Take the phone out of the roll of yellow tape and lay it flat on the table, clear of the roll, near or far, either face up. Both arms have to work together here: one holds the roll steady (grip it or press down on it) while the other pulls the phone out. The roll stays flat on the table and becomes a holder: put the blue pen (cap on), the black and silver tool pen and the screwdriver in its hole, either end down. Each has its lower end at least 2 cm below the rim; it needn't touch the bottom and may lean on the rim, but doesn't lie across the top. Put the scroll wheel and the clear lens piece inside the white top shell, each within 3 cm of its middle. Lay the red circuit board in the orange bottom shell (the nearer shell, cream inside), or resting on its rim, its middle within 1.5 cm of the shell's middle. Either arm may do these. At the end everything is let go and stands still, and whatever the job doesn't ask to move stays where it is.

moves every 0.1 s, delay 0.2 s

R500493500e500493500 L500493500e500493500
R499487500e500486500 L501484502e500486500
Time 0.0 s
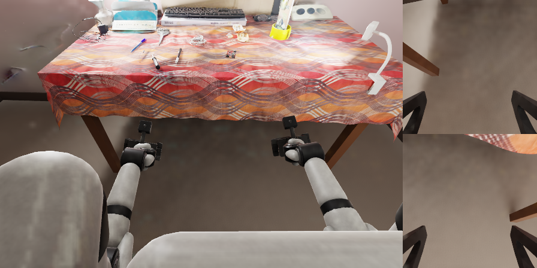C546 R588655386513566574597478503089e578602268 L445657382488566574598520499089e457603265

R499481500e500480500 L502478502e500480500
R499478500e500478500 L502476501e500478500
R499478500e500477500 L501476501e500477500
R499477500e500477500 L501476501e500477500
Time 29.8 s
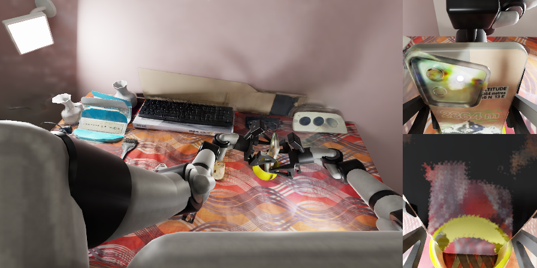C546 R563653359411543513515500599086e594588276 L566639359597521484484500401079e491585293

R496507496
R496509493
R496511491
R496510491
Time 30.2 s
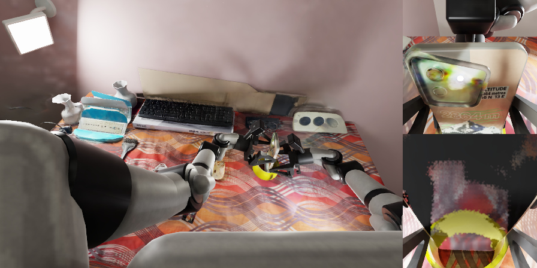C546 R564654359411543515515497599082e592588278 L566639359597521485484500401079e491585293

R497509492
R497509492
R497509492
R497509492
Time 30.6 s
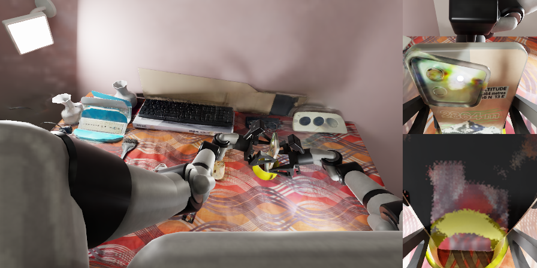C546 R564654359411542515515496599082e592588278 L566639359597521485484500401079e491585293

R497509492
R497509492
R497509492
R497509492497500500500
R497509492497500500500
R497509491497500500500
R497509491497500500500
R496509492497500500500e499499501
R497508492497499500500e499498502
R498508492496499500500
R498508492496500500500
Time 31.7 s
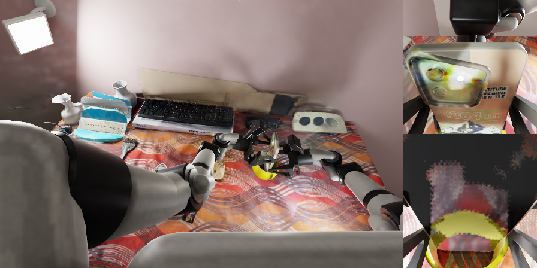C546 R563654359411543516515496599082e592588278 L566639359597521485484500401079e491585293

R498508492497500500500
R498508492497500500500
R497508491497499501500
R498508491497499501500
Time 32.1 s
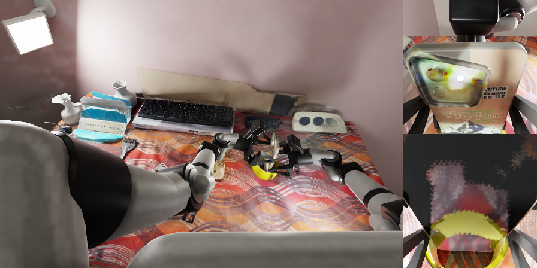C546 R563654359411543515515496599082e592587278 L566639359597521485484500401079e491585293

R498508492497500500500
R498508492496499500500
R497508492496499500500
R498508492497500500500
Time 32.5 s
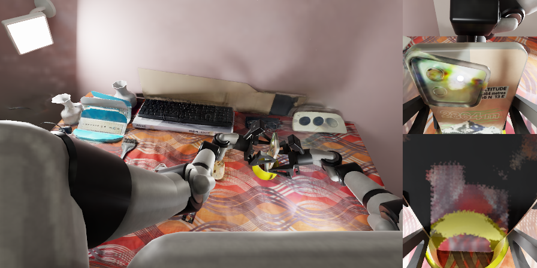C546 R563654359411542516515496599082e592587279 L566639359597521485484500401079e491585293

R498508492497500499500
R497508492497499500500
R498508492497499501500
R498508492497500500500
